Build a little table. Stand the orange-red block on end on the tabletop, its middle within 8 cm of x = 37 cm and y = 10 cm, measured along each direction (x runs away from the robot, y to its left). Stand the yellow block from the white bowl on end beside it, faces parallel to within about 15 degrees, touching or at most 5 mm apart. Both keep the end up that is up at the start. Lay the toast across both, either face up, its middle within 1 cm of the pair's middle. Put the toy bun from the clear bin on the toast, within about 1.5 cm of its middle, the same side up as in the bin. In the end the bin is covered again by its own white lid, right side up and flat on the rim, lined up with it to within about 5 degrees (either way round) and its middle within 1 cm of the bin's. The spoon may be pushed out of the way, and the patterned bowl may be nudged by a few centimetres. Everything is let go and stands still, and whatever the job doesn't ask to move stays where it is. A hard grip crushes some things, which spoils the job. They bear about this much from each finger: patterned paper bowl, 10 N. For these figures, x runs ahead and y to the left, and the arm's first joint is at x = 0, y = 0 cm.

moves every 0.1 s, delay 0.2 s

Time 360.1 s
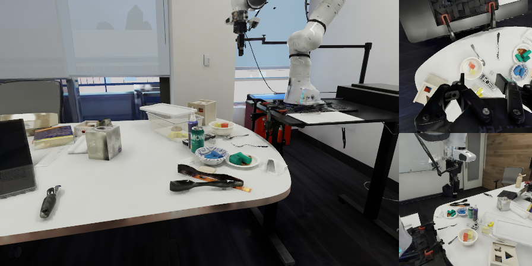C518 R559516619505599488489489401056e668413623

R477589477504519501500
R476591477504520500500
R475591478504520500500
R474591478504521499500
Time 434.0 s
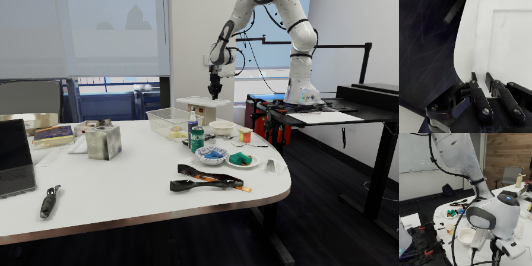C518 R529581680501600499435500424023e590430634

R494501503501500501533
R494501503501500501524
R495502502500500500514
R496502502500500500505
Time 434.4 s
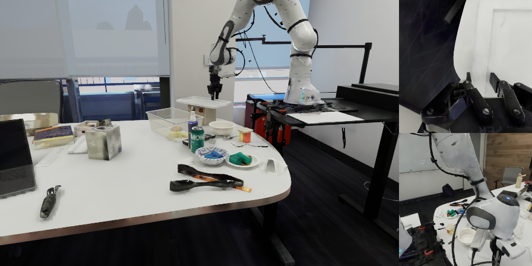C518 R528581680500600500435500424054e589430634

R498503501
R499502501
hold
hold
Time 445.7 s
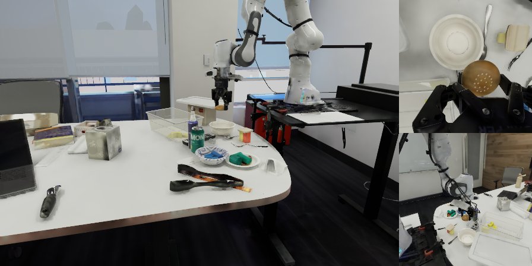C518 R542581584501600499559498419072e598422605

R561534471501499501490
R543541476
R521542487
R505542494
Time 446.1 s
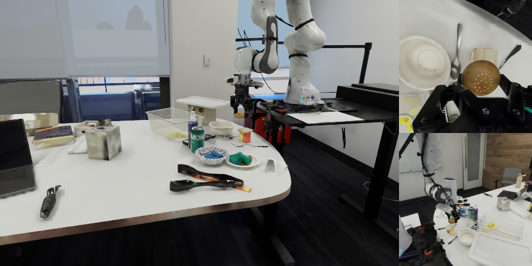C518 R561589575501600499560499420072e598424598

R497534500
R493528501
R492518499
R492511497
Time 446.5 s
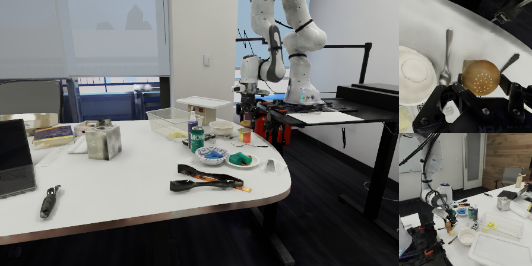C518 R565598575501600500560499420072e593430592

R492506496
R492504496
R492503496
R494503497
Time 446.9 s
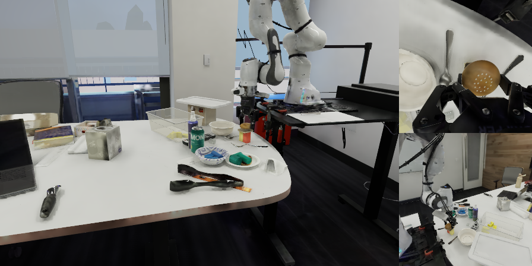C518 R564600575501600500560499420072e590433591

R496503498
R499503499
hold
hold
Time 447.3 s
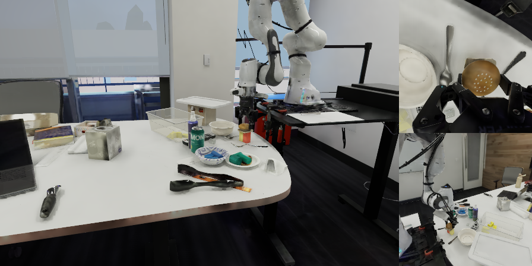C518 R563601574500600500560500420072e590433590

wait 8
R501501501
R501505501
R501504501
R501504501
R500504500500499500517
R500504500500499500517
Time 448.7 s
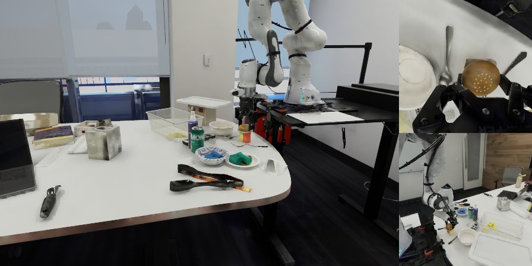C518 R563602574501600500560500420072e589434589

R499503500500500500517
R499503500500500501509
R499502500
R499502500
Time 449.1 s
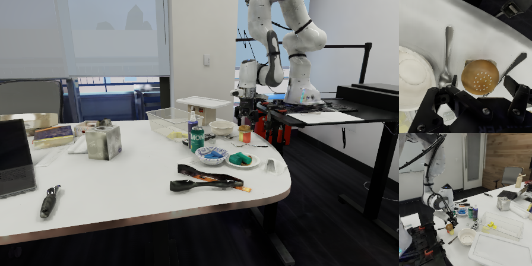C518 R563602574501600500560500420088e589434589

hold
R498500499
hold
hold
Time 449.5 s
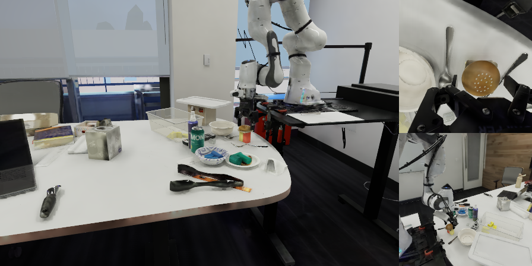C518 R563603574501600501560500420088e589435589

hold
R501493500
R501487500
R500472502
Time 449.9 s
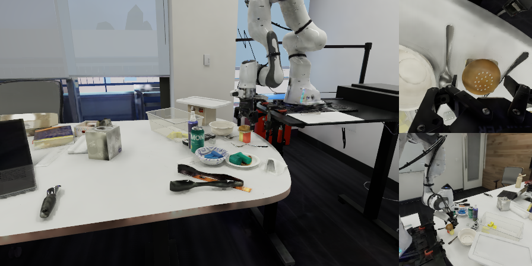C518 R563603574500600500560500420088e590434589

R500457503
R495436517500501499500
R492420530500502498500
R484419550500514498460
R478423566500525498460
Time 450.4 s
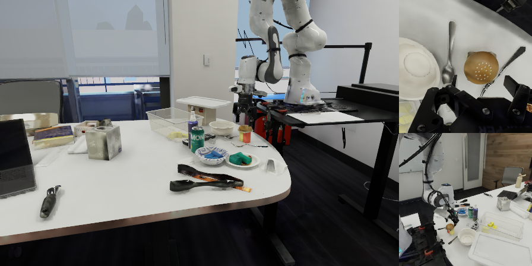C518 R559593574499600500559500419088e596427595

R475439578500533498460
R474453580500535498471
R472467581500535498481
R469475580500536497491
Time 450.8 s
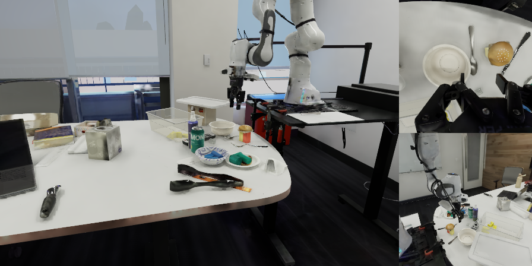C518 R547574595498600500533501406053e609416609

R465480578499536497500
R461481577499536497500
R459483577498536497500
R458485577498536497500
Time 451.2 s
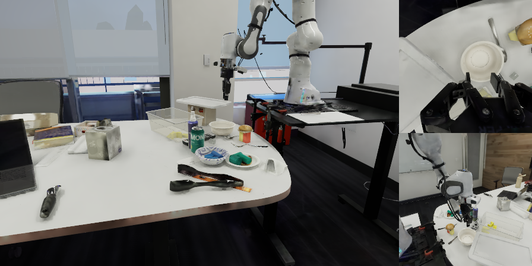C518 R536567620497600501498501400044e611414616

R457488577498536496500
R456489576498536496500
R458491570498534496500
R460492565498531497500
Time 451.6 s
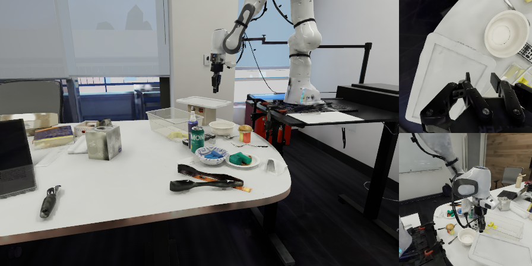C518 R524562644497600501462500407044e607416621

R469496548497524497500
R477498533497518497500
R487500516497511496500
R494501505497506496500
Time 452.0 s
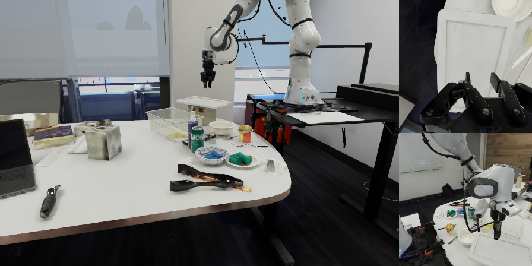C518 R513559662497600502439500421044e601420624

R498501499497503497500
R501500497497502497500
R502499497497502498500
R503498496497502498500
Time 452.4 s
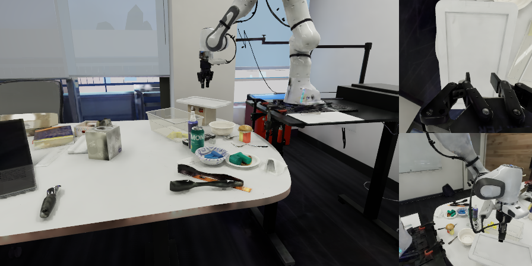C518 R511560664498600503436501423044e598422625

R502498497497501498500
R502499498
hold
hold
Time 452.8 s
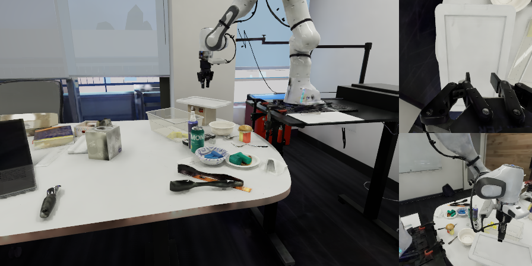C518 R512559663500600501435500424044e598422625

hold
hold
hold
hold
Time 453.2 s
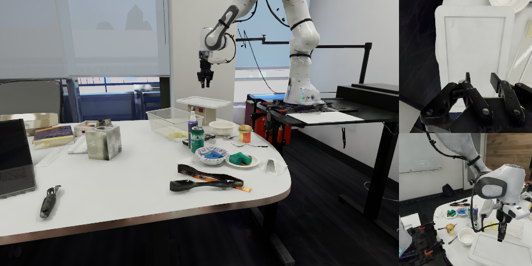C518 R512559663500600500435500424044e598422625

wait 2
R506500506
R512501512
R527503526
R540505538
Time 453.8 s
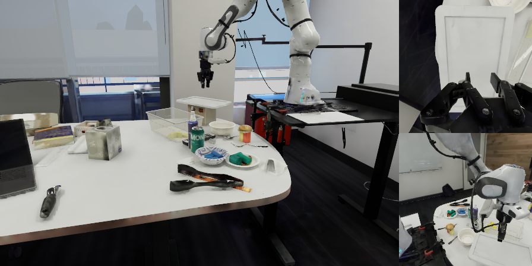C518 R512559664500600500435500424044e598422626

R547507542
R547507541
R532520527501500503500
R517533514502500503500
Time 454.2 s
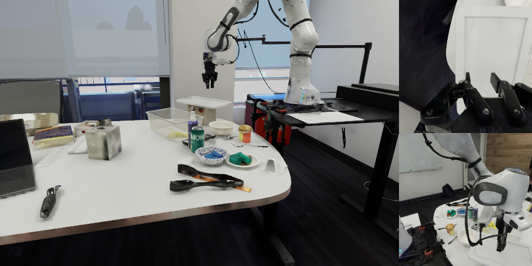C518 R523563676503600499435501424044e598422630

R506541503502500503500
R500547499502500502500
R498543499502500502500
R498536502503500502500
